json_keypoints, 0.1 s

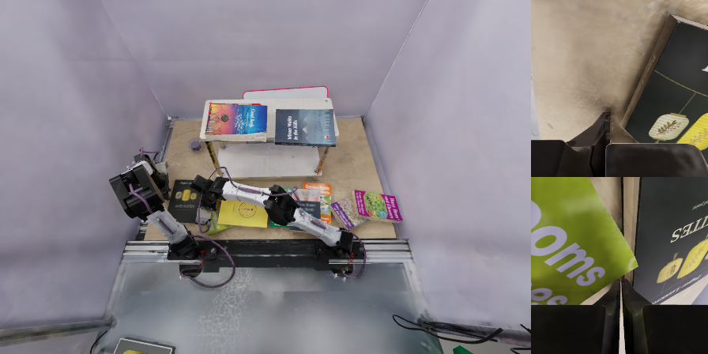R 240 291 12, 4 49 -87, 4 87 49, 0. L 249 467 14, 13 4 -99, 24 -97 -1, 0. Camera -176 -3 952, 49 1 -87, 0 -100 -1
{"right": {"points": [235.8, 232.4, 117.2, 239.9, 282.0, 7.6, 240.7, 299.5, 17.3]}, "left": {"points": [233.3, 462.7, 133.2, 251.3, 457.4, 14.3, 246.5, 476.9, 14.4]}}

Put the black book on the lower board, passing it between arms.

{"right": {"points": [235.1, 231.5, 113.5, 238.0, 279.1, 2.9, 238.8, 296.7, 12.3]}, "left": {"points": [226.7, 453.1, 140.4, 243.9, 440.1, 22.0, 238.7, 459.4, 20.8]}}
